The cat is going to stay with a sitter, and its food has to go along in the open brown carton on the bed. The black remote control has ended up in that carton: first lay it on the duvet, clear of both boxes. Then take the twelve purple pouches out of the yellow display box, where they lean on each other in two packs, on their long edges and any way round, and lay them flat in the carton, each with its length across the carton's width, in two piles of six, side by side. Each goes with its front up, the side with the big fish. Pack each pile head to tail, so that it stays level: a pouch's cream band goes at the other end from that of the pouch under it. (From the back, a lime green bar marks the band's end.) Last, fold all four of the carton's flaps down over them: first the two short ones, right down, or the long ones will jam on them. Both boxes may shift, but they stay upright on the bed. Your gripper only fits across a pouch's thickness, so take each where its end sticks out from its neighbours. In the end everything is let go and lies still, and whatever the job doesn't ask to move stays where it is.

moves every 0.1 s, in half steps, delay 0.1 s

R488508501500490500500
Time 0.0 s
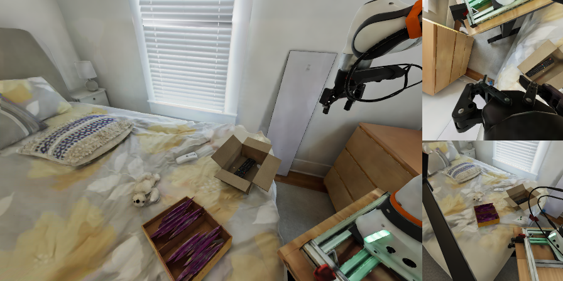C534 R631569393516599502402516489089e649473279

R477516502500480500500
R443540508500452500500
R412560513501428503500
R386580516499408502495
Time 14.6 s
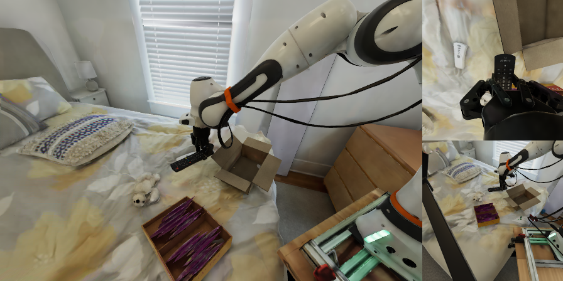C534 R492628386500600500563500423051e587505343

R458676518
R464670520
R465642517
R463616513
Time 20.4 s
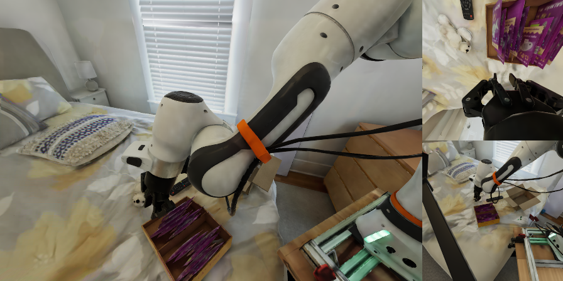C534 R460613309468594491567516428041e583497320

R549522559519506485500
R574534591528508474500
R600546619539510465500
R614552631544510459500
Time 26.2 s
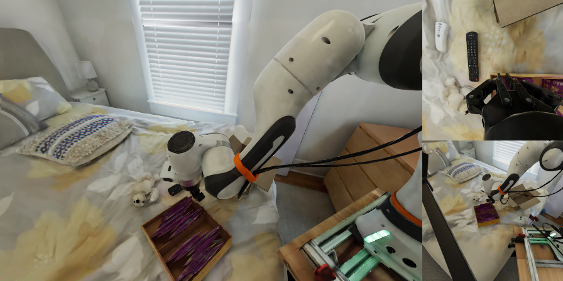C534 R487644348503596528564520426021e575507320

R455518483
R455518478
R455516478
R464518487499498497479
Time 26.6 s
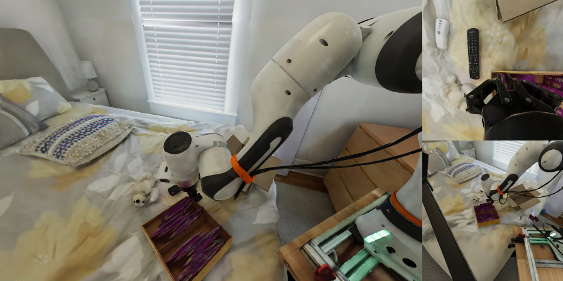C534 R484644346503596528565520426021e575508320

R472518493499498497479
R479518498498498499482
R480518499498498499486
R480518499498498499486
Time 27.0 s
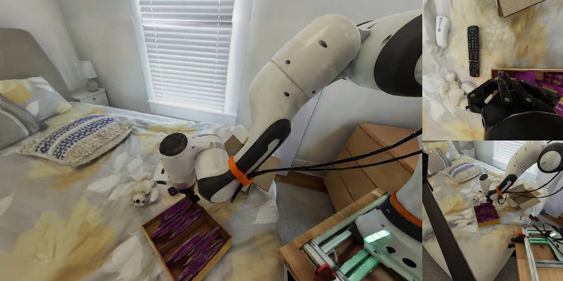C534 R483644345503596528565519427014e574509319

R480518499498498499487
R480518499
R481516498
R483514498
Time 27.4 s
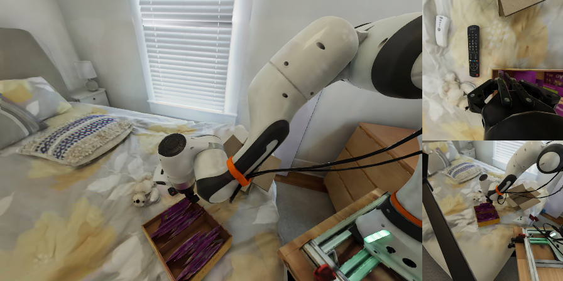C534 R482644345504596528566519427013e573510319

R484512497
R481494493
R481478489
R482428478
R484384468
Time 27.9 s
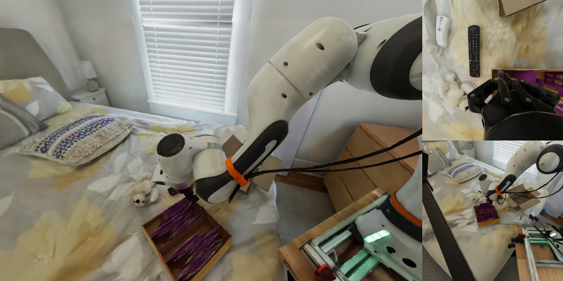C534 R481643345504596529565519427013e574508319

R502338463
R525308466500502500490
R565322489502514501490
R604348510504526502490
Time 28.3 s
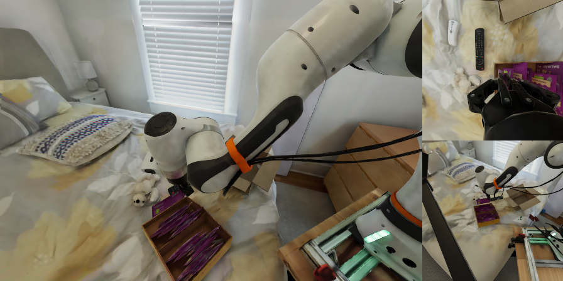C534 R479621341503596529564520426013e581500317

R648402547510550503490
R681442576513570504490
R699470598516584503490
R704480606519590502490
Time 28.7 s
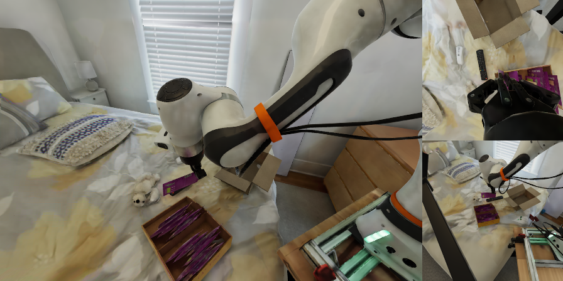C534 R498610350511594532540526412013e592488316

R704478607521592502490
R698474605524592501490
R695472603525592499490
R691472601524590496490
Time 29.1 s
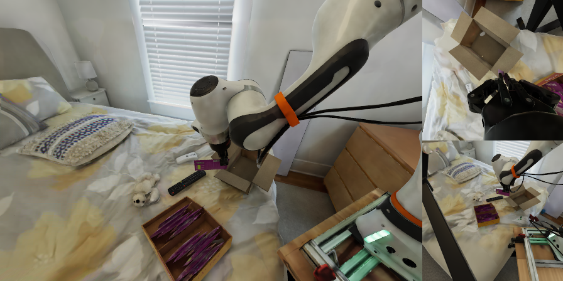C534 R525609367529590532497534406013e601482317

R682482597522586495490
R671492592520582494490
R632524566516564494490
R599552543512548497490
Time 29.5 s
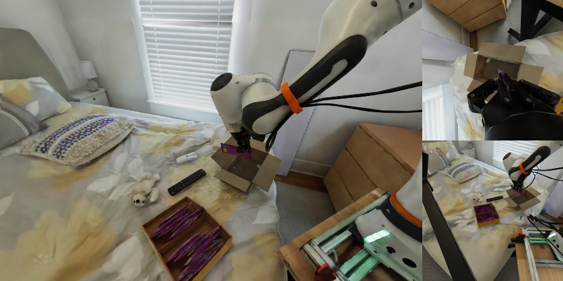C534 R550608382545586526462544419013e605480321

R557560516508528497490
R527560504504516500490
R507542499504506502490
R502524501
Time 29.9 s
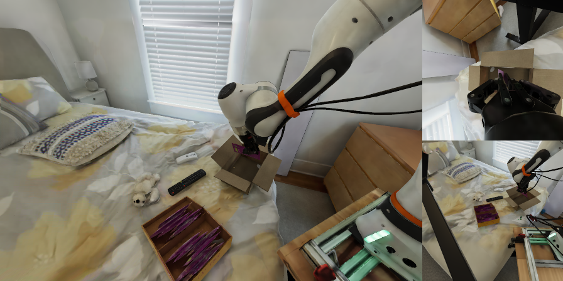C534 R557615384549584522454547424013e604481323

R500508504
R499500506
R499498506
R499498506
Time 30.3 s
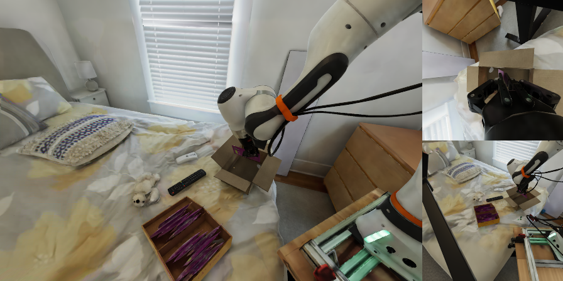C534 R557617384550584522454547425013e602482324

R500498504
R503498504
R504498502
R504498500
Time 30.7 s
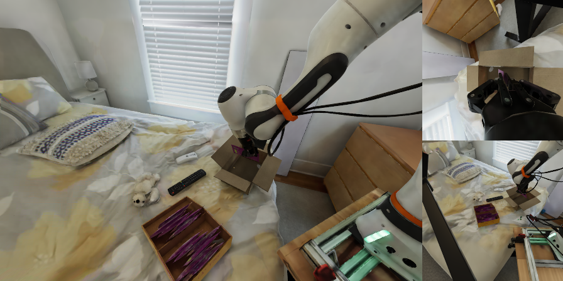C534 R556617384548585522452547425013e602482324

R505498498
R504496497
R504496497
R501496498
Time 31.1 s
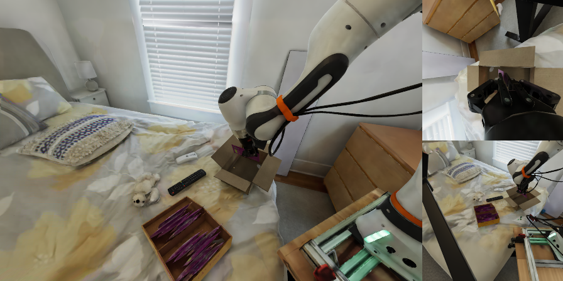C534 R557618385549584523453547425013e602482324

R501496498
hold
hold
hold
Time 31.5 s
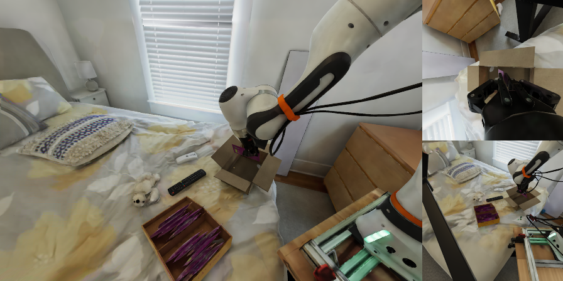C534 R557617384548585523453547425013e603482324

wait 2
R498514499500502500490
R496526498499504502490
R496558498
R496586498
R497610501
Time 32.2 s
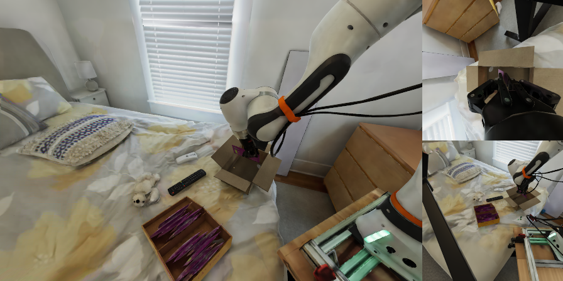C534 R557621383547585522451546426013e601483325

R498624504
R499622506
R497616510
R495590511
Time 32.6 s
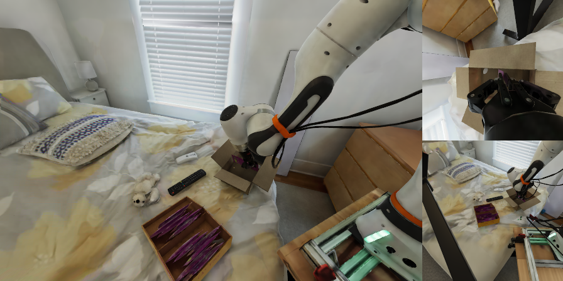C534 R558635382547585522451546426013e595488327

R494568513
R491542514
R489526514
R489516514
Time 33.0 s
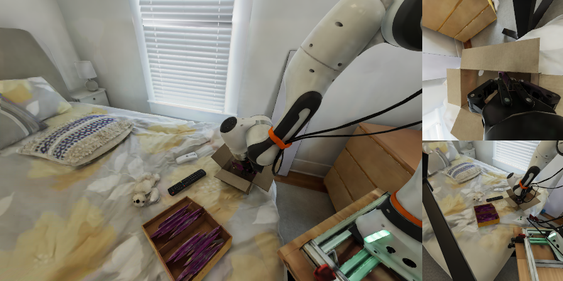C534 R559643382548585522452546426013e590493329

R489512514
R489514513
R492514512
R493514510
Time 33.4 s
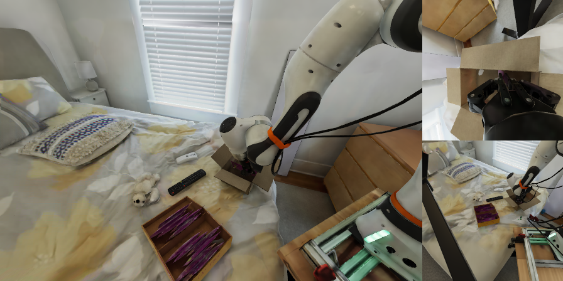C534 R558644382547585522451546426013e590494330

R497512507
R496508503498502499515
R496504498497500501515
R498500495497500501515
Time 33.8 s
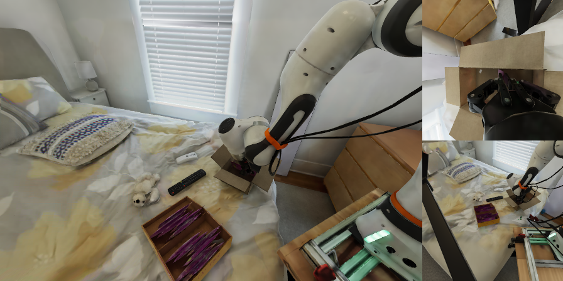C534 R558645384548585522451546426017e589495331

R501498494498500499507
R503496495
R502496496
R504496497
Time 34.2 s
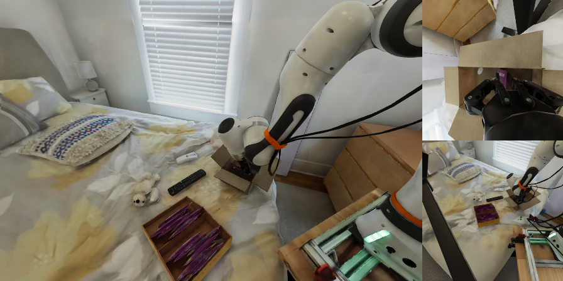C534 R557645384547585521451546426029e589496331

R504496497
R504496497
R503496499
R503496499
R496482494
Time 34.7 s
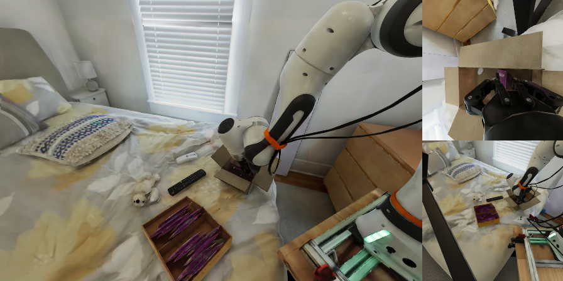C534 R558645383548585521451546426029e589495331

R491466487
R490428484
R490394484
R488364483498504504500
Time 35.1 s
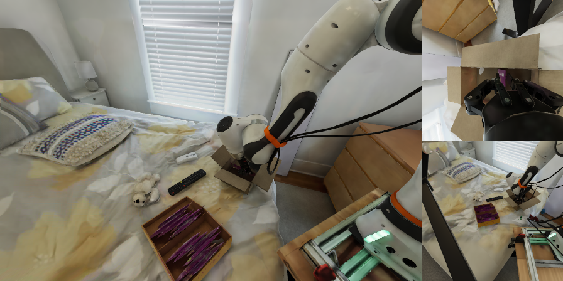C534 R556640383549584522452547427029e592492329

R487346480498506508500
R470372461498520517500
R454406444499532524500
R430456424506552534500
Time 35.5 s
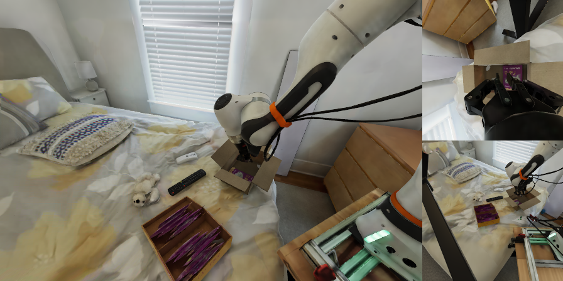C534 R551619381546587520444545431029e599485325

R409492412511568541500
R392514406519578543500
R377524405525584545500
R369526408527590544506
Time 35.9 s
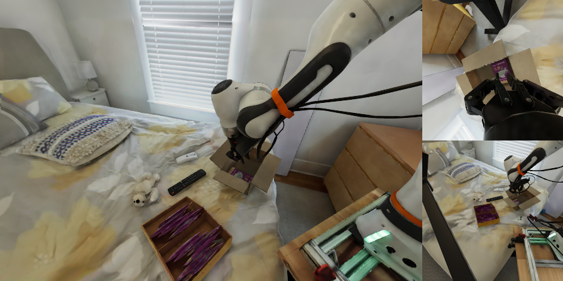C534 R537617369533593514416536459029e601482322

R363528407528596543506
R357530409526600543507
R354532412524602543500
R351532413523604544500
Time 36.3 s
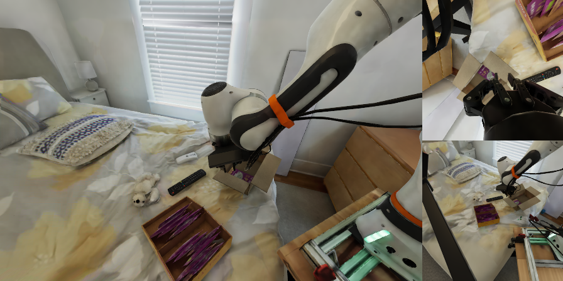C534 R518619355520597515402519508036e597484317

R351532417522606546500
R357540424526602543500
R365546430526596542500
R390572447523576531500
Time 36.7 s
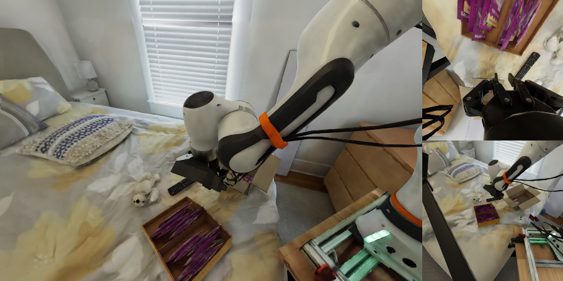C534 R499622342508598520417495556036e589489311

R414594467520556523500
R442592492515534516500
R460580509511518510500
R472550517507510508500
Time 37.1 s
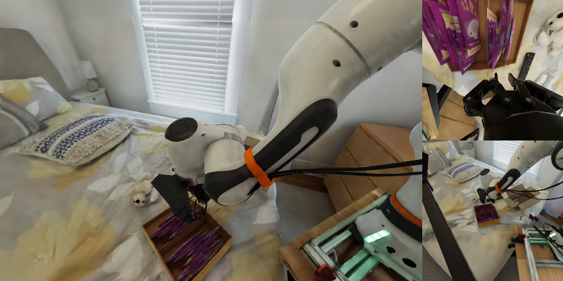C534 R491632335506597524432486572036e581496306

R476524517505504507500
R479506512505502507500
R480500508505502507500
R484502506504502506500
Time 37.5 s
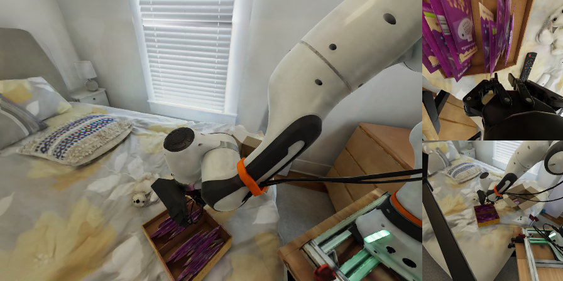C534 R490637337506596525434485573036e578500305

R487504505505500504500
R489506504
R492506503
R495506502
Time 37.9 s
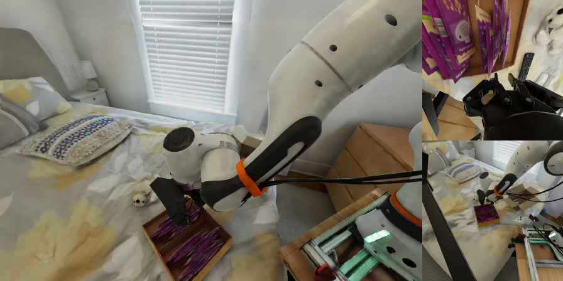C534 R489636337505596527434483574036e578500305

R497502501
hold
hold
hold
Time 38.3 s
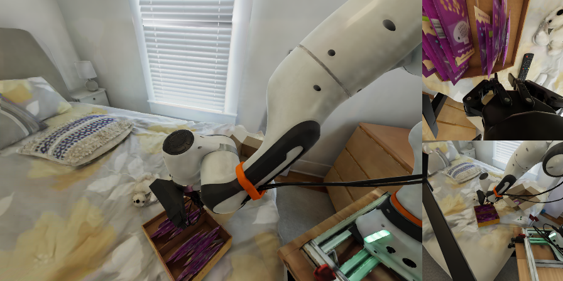C534 R488637337504596528434482573036e577501304

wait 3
R494514504503500504500
R488530507507498508500
R485546508505498507500
R485560508505498504500
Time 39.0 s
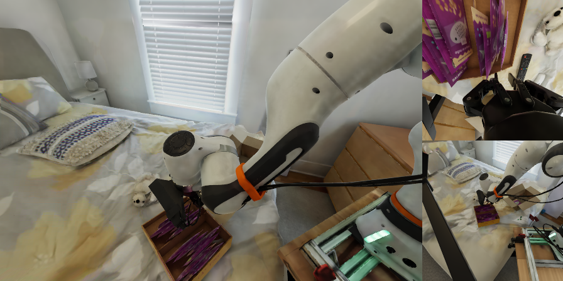C534 R486639338501596530434479572036e576503304

R486562506
R482558509
R482544509
R483534507e481534489
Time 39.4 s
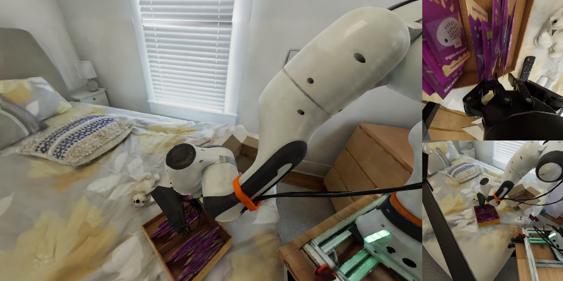C534 R486647339501595530434478572036e573508303

R478512514e486522491
R473496518
R475494519497500501484
R478490518496500500484
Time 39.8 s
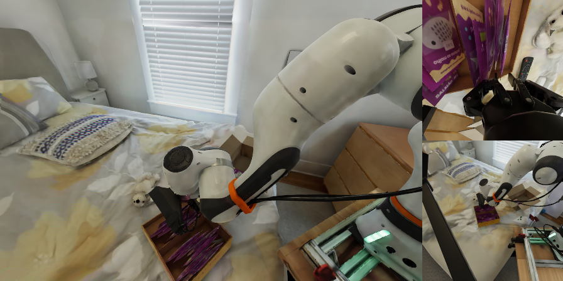C534 R483647341500595532435475572034e572510303

R486494511495500497487
R493498505495500497500
R489502490495500496500
R481506475494500495500
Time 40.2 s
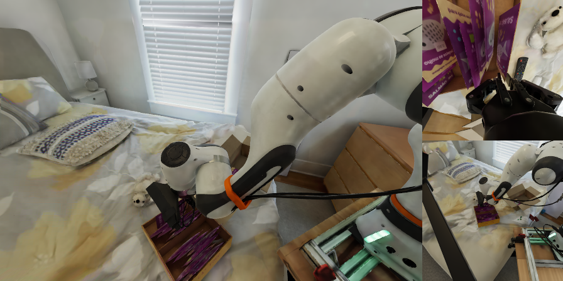C534 R480645343499595533435474571020e571510303

R479506470494500495500
R481506466494500495500
R489508472494500495480
R496508480494500495480
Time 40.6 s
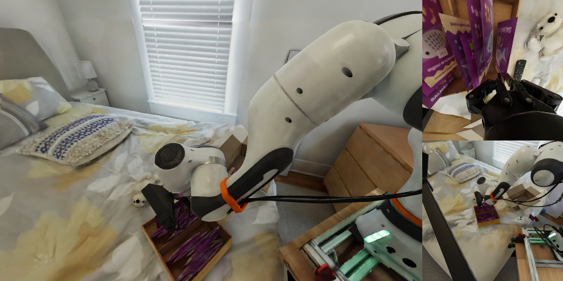C534 R477645341499594533434474571019e571512302

R500508487493500497482
R499508488493500497491
R499508488493502497494
R499506488493502497494
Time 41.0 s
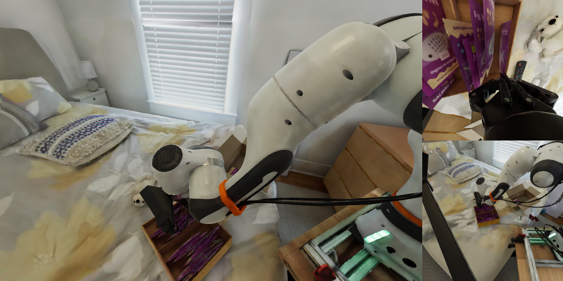C534 R477645340500594533434475571006e570512302

R498506490495500497494
R499506493
R501504494
R501504494
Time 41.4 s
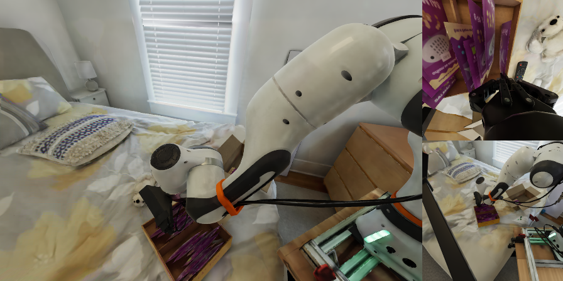C534 R477646340501595531434477572006e570513302

R501504494
R503486493
R507466490
R516416485
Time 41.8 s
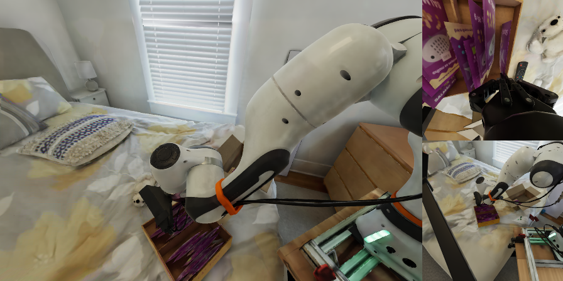C534 R477645339501595531434477572006e571512302

R527364482
R544320482498500499494
R566296483498498499494
R595320510493482492494
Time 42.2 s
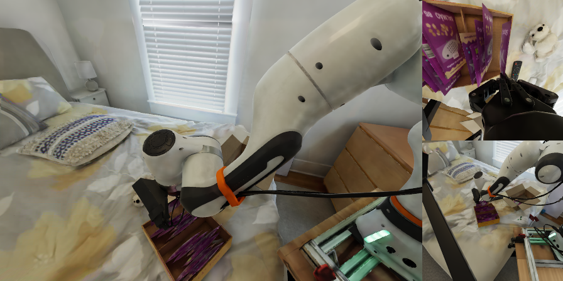C534 R475632337500595530434478571006e575505302

R619354538487466485494
R642410588483444472494
R622454583484454477494
R628480608482440469494
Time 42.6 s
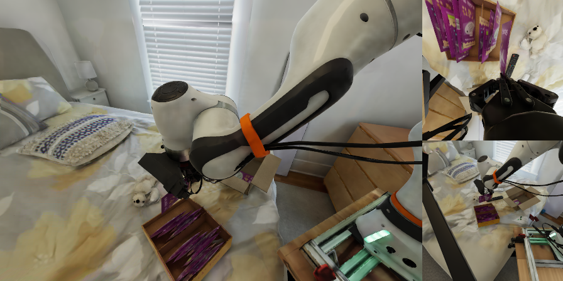C534 R488611344504597524418490556006e587491307

R634490623482424460494
R646492639481408451494
R653486656489402446494
R654482663494398444494
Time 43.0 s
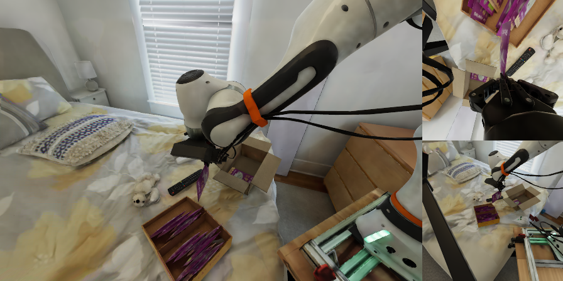C534 R505612364517597519403514518006e591488315

R654480663506396441494
R652480663515394441494
R652480663525394443494
R654478663531394446494
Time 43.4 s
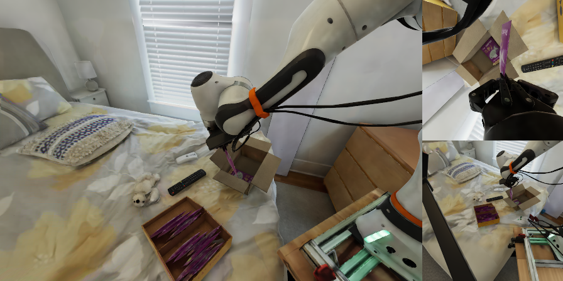C534 R522611387530590532412539474006e593488321

R647486656533398454494
R641494644533400460494
R617526603525422472494
R591554564516440481494
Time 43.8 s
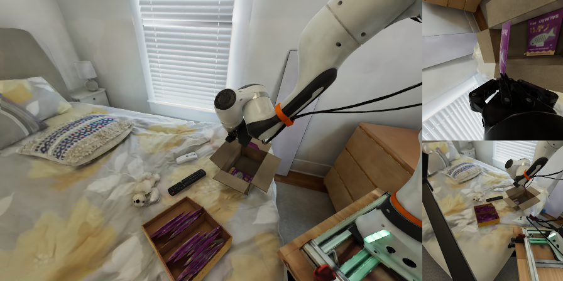C534 R540611414528573562446566447006e596486324

R558560523509464491494
R529558501505480498494
R512538493504490502494e490510506
R506520492503494504494e498502504
